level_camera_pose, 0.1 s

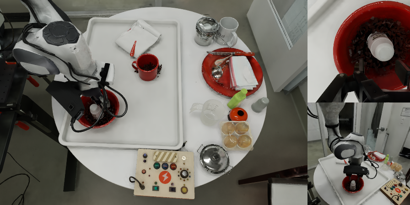R -200 658 332, 1 100 0, -73 1 68, 50. Camera 741, -1 89 45, 100 1 0
R450665333501600500427501568050

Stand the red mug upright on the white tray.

R456656344501600496436504577050
